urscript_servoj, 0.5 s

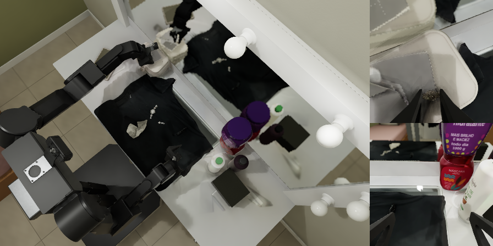R joints 2 5 -2 -113 -5 0 43, 440 -236 169, 93 -2 -36, -1 -100 2, 99. L joints 50 -21 -17 47 29 -25 -66, 643 287 130, 43 -18 -88, -38 -92 0, 23. Camera 301 -384 1367, 19 22 -96, 75 -66 0
servoj([0.0372, 0.0958, -0.0419, -1.9763, -0.0853, -0.0001, 0.7439]) # right
rq_move(3) # right
servoj([0.8688, -0.3650, -0.3023, 0.8124, 0.5021, -0.4389, -1.1546]) # left
rq_move(197) # left

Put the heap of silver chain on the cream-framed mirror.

servoj([0.8580, -0.3810, -0.2756, 0.9047, 0.5344, -0.4229, -1.2428]) # left
rq_move(216) # left
